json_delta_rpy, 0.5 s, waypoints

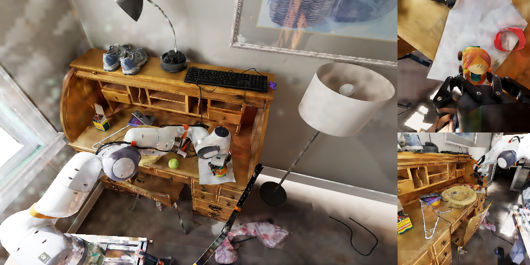R 491 -600 42, 3 -4 -100, 52 -85 5, 64. Camera -104 -503 1028, 66 3 -75, 5 -100 0

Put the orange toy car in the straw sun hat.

{"arm": {"position": {"x": -0.3, "y": -1.3, "z": 26.6}, "rotation": {"roll": -0.4, "pitch": 0.0, "yaw": 0.0}, "grip": 0.28}}
